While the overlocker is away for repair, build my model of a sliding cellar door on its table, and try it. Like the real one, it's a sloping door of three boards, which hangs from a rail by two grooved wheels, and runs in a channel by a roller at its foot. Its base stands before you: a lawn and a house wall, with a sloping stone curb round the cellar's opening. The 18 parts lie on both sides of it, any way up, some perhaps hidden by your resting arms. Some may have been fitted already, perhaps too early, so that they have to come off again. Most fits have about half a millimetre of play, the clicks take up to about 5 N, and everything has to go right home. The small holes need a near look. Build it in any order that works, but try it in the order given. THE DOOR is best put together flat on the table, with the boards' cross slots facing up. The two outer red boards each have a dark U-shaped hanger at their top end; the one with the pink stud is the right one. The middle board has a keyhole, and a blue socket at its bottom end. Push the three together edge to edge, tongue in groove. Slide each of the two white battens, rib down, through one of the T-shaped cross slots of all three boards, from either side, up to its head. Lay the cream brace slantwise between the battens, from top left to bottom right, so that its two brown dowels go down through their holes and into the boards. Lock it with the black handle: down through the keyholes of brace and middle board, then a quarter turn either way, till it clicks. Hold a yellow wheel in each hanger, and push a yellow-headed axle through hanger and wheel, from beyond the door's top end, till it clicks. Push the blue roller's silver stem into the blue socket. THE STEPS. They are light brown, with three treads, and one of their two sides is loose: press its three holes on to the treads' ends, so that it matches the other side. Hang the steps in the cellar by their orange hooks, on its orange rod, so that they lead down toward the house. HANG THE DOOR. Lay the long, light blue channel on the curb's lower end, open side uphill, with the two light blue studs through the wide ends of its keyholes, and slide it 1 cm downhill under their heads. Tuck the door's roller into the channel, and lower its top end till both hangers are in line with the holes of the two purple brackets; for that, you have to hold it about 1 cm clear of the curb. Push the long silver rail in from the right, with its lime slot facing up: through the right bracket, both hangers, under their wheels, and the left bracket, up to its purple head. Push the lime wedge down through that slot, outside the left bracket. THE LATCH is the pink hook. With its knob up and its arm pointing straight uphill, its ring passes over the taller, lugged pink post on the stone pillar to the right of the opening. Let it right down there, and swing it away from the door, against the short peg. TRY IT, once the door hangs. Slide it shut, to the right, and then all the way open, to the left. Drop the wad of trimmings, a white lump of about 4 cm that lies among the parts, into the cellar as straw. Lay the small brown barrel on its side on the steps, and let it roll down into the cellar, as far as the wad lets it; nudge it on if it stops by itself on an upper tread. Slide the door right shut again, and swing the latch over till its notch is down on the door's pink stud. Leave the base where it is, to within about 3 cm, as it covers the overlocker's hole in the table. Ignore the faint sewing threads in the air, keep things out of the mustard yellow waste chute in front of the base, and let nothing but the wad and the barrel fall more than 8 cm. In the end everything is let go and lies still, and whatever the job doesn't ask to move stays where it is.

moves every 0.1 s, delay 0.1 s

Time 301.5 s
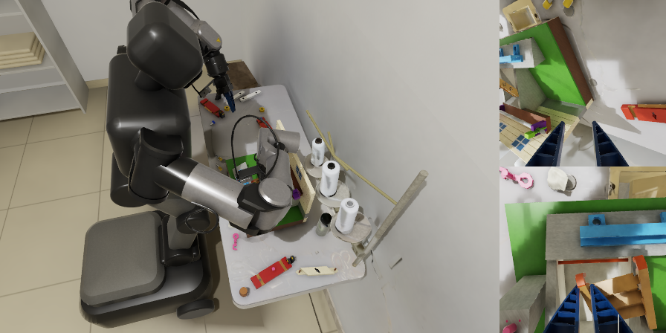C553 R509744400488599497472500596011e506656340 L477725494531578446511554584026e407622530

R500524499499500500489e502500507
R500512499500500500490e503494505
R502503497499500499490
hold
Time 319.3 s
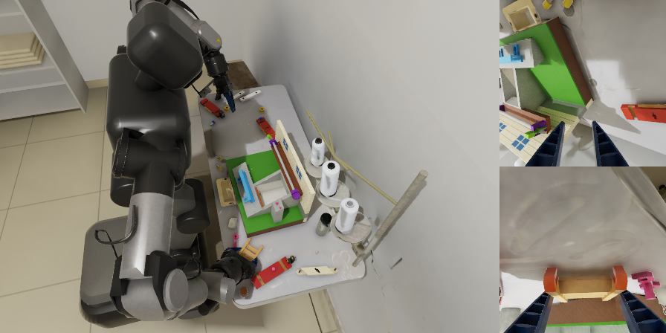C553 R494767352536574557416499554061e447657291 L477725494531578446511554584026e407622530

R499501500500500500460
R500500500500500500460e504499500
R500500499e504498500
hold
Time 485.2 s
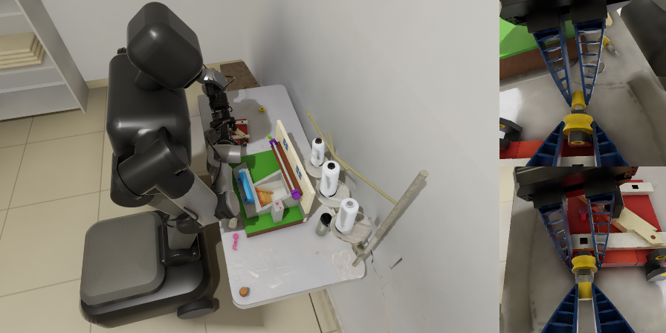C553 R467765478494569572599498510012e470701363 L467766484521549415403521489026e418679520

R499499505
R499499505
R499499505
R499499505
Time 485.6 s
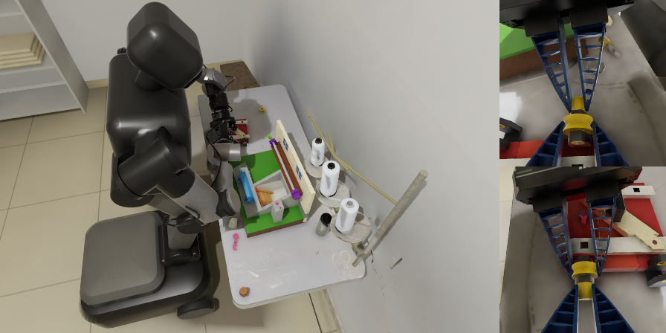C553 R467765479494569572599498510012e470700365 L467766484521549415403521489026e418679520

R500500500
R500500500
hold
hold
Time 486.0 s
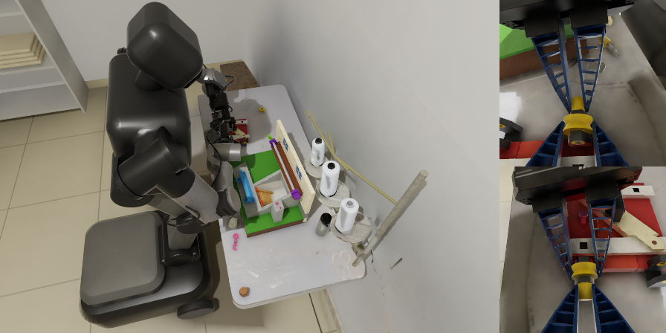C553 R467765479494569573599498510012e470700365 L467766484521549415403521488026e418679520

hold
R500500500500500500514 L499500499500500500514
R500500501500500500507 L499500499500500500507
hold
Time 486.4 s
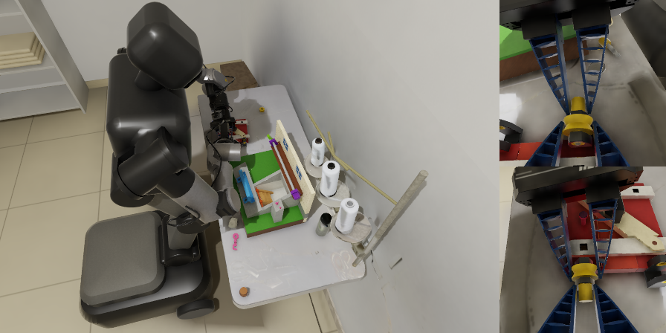C553 R467765479494569573599498510021e470700365 L467766483521549415403522489034e418679520

hold
hold
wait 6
R500496496 L499497505
R501492491 L498494510
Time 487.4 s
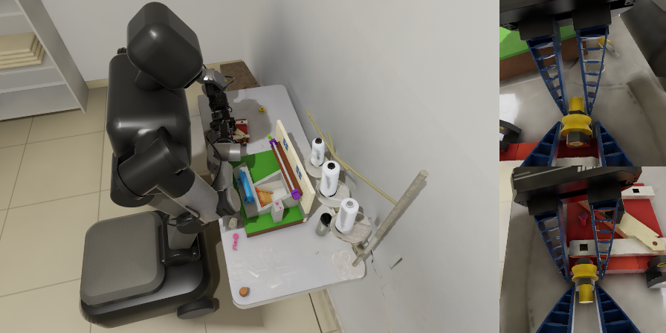C553 R467765479494569572599498511019e471700363 L466765484521549415403521489032e418678520

R502483482 L496487517
R503477475499501501500 L495482521499498500500
R503480481 L496485512499497501500
R503486488500502501500 L497491501500497501500
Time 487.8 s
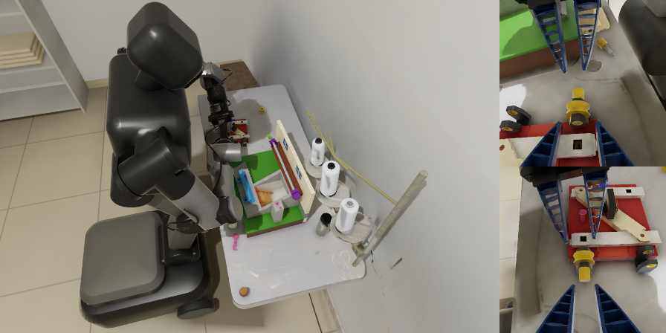C553 R468757471494569572599498510019e472700357 L464760490522549416403520486032e416675522

R502490489 L498492495499498501500
R502490489500502501500 L497492495499497501500
R502490489 L498493496499497501500
R502489490499502501500 L497493496498497501500
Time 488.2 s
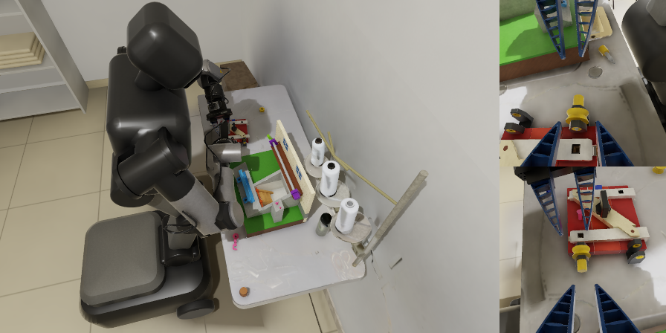C553 R468753467495569572600499508019e473699352 L463757488524548416403519483032e412671524

R503490490 L499492496499497500500
R502491493500502501500 L498494497
R502493491 L498495493499497501500
R502492489499502501500 L499496488498496502500
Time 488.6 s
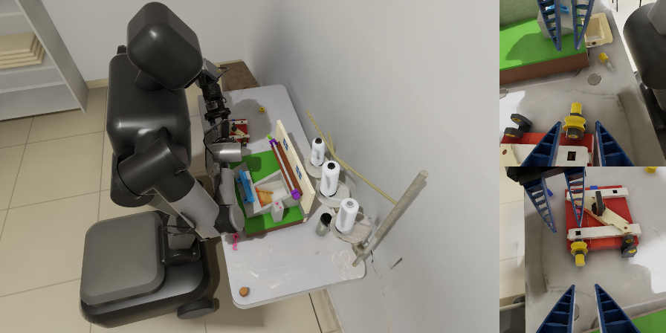C553 R469749464496570571600500506019e474698349 L462755486528548417404518478032e408668525

R504491488499503502500 L497496486498496502500
R503490489500503502500 L498495486498496501500
R503491488499503502500 L497495486498496501500
R503491489499503502500 L497496486498495501500
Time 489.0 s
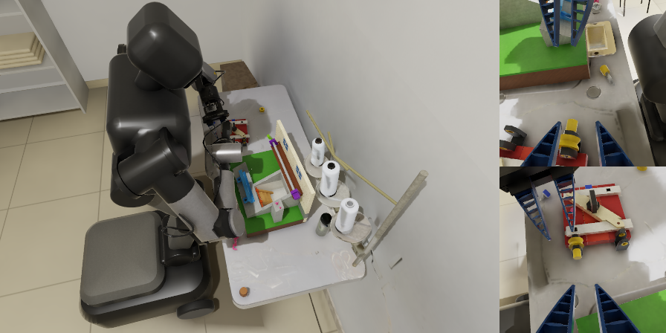C553 R471746459497571570600503502019e474697345 L461753481532546417405515472032e404666526

R504490489499503501500 L497496487498495502500
R503491489499503501500 L497496487498496502500
R503493488 L498499487498496501500
R504495486500503502500 L498502487498496501500
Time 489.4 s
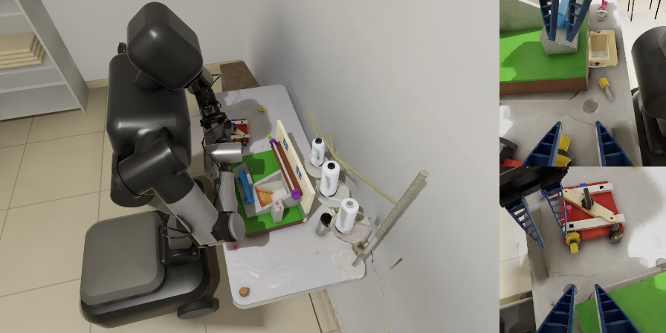C553 R472742455498572570600504498019e474696341 L460752475536545418407512466032e400664526

R504497486499503502500 L498503486498496501500
R504497486499503502500 L499503485497496501500
R504496486499503502500 L498503485497495501500
R504496485499503501500e493499488 L498504485498495501500
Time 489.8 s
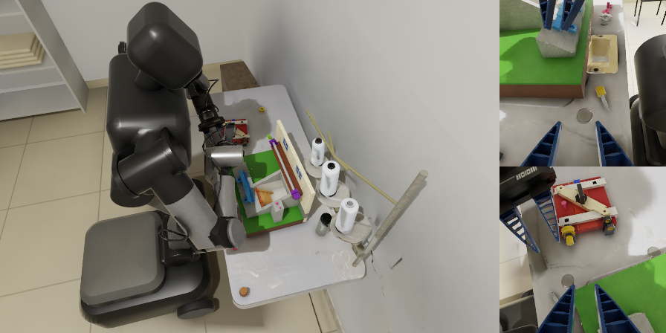C553 R474741449499573569600507494019e474695337 L459754470540543419409509460032e397666524

R504496486499503501500e492499488 L498504485498496501500
R503497487499503502500 L499503487497496501500
R503499487499503502500 L498504489497497501500
R503501486499503502500 L498506490498497501500
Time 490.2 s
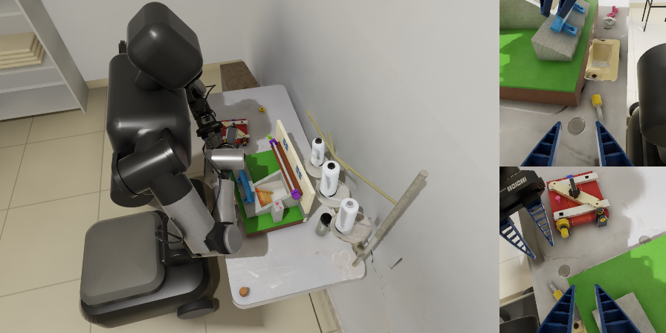C553 R476739444501573568599508490019e472694332 L459756465544542420411507455032e395668522

R503502485 L499508490498496501500
R504501485500502501500 L498508490498496501500
R504501485499503501500 L498508491498497501500
R504501486499503502500 L498508491498497501500
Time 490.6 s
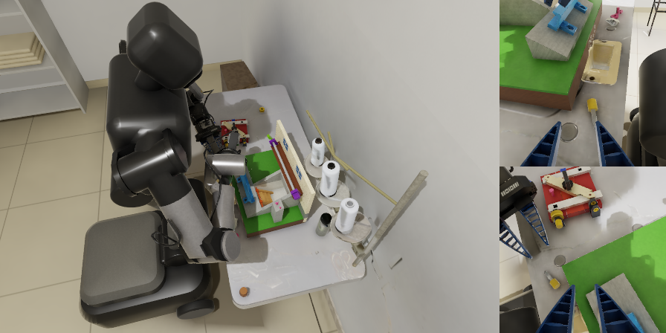C553 R477740438502574567599510487019e471692327 L458759461547540422413504450032e393672520

R504501486500503502500 L499508491498496501500
R504501485500503501500e491496487 L498508490498496501500
R501501489 L499506493
R502502490499502501500 L499504496499499501500
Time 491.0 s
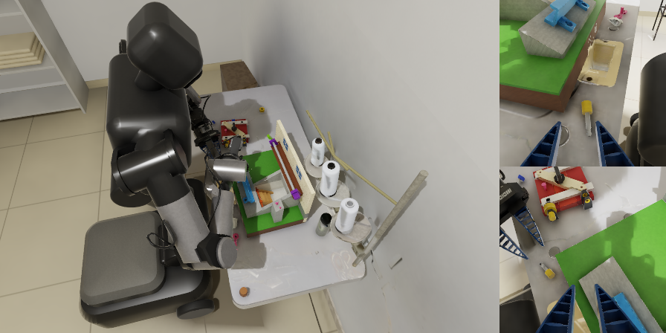C553 R479741433503575567598511483019e469690322 L457762458550539423416502446032e392675517

R503502489499502501500 L500504497
R503502489500502502500 L501503496499499500500
R502502490500502502500 L501503496499498500500
R503503490499502501500 L500503497
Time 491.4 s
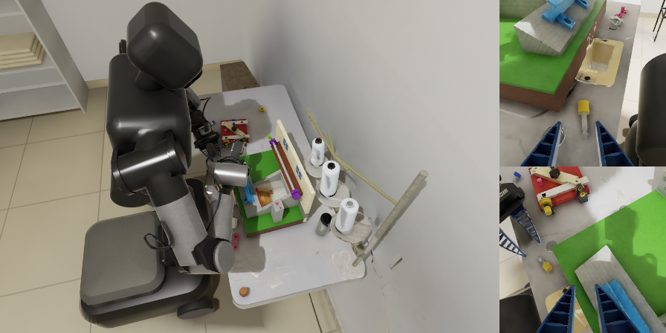C553 R480742429503575566597513481019e468689319 L457763457551539423416501445032e391676516

R502502491 L500503498
R501501493500502501500 L501502498499499500500
R501502493e493499495 L501502498
R501501494 L500501497
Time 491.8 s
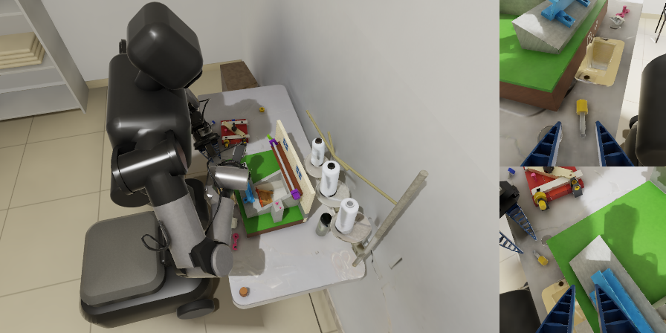C553 R481743426504576565597513479019e467687317 L457764456552539424417501444032e391677515

R501501494499502501500 L500501497499499500500
R501501494 L500501497
R501501495 L500501498
R501501496
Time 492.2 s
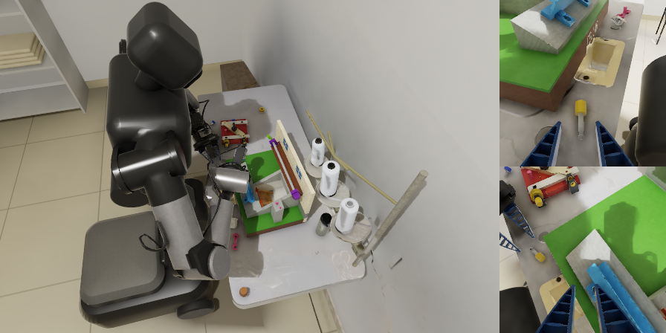C553 R482743424504576565596514477019e466687315 L457765456552538424417500444032e391678515

R501501497
R501501496500501500500
R501501496
R501501496500501501500
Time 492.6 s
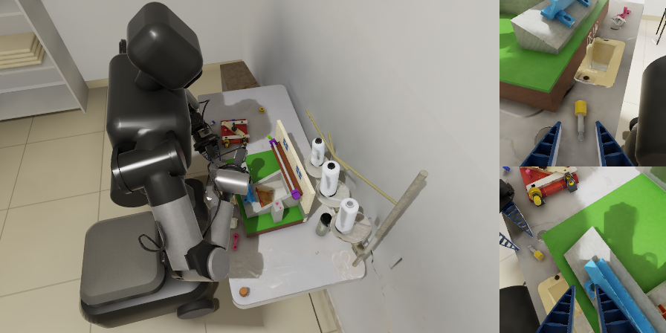C553 R482744423505576565596514477019e466686314 L457765456552538424418500443032e391678515

R501501496
R501502495499501500500
R501502495
R501501496500501501500
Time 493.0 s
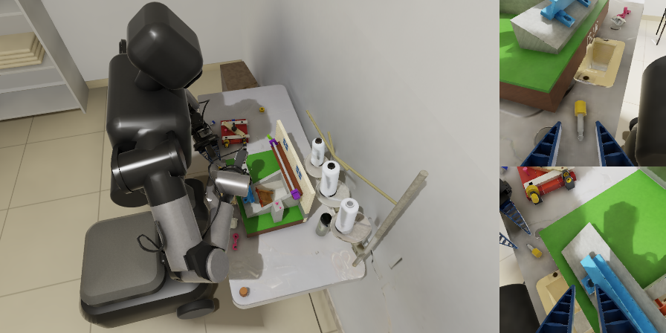C553 R482744421505577564596514476019e465685313 L457765456552538424418500443032e391678515

R500500496
R501501496
R500501497
hold
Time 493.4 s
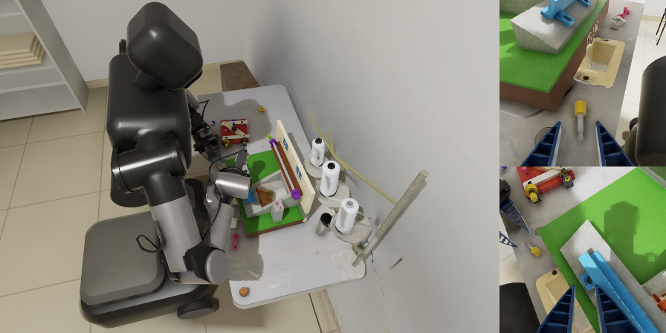C553 R483744420505576565596515475019e465684312 L457765456552538424418500443032e391678515

hold
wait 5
L503504494
L506507489500499500500
L506505491
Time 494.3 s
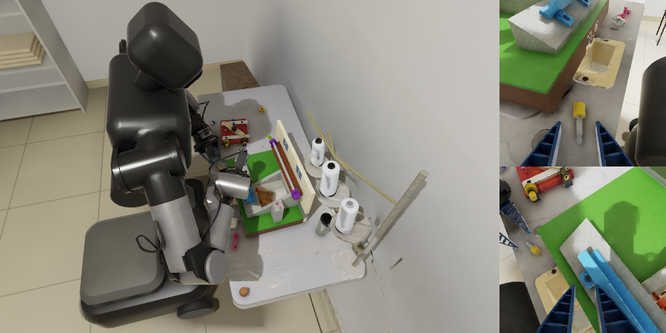C553 R483744420505576564596515475019e465684312 L458766453553538424418500443032e391679514

L505504493
L505505494
L505504494
L504503495
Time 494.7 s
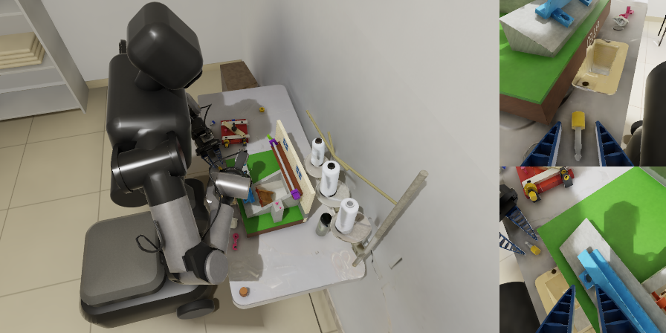C553 R483744420505576564596515475019e465684312 L460767450553538424418500443032e392682512

L504503495
L503502496
L503502497
L503503497
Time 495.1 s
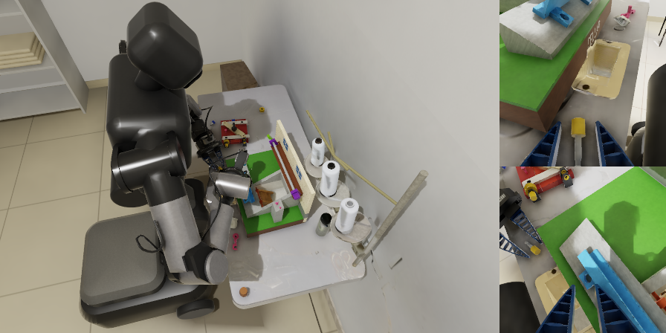C553 R483744420505576564596515475019e465684312 L461768449553538424418500443032e393683511

L503503497
L501502499500500500468
L500501500500500500468
L500500500500500500483
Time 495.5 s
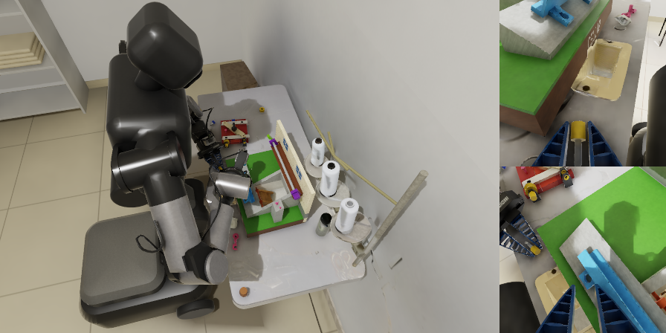C553 R483744420505576564596515475019e465684312 L462769448553538424418500443012e393684511

L500500500500500500489
L501500500500500500489
L501500500500500500489
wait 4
L499494503
L499488506
L497490519500498500490
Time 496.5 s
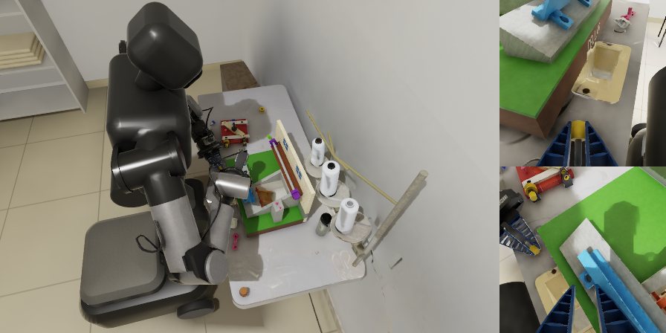C553 R483744420505576564596515475019e465684312 L462766449553537424418500443012e393682512

L496495526
L495498525501498501490
L497499514
L497502510
